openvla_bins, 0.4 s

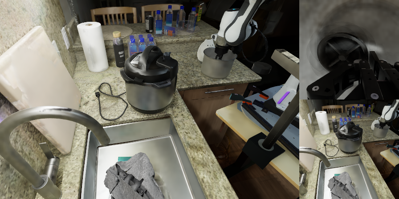R 429 -203 1049, 5 73 68, -49 61 -62, 8. Camera 555, -1 -77 -64

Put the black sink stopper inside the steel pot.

128 128 128 129 128 127 66
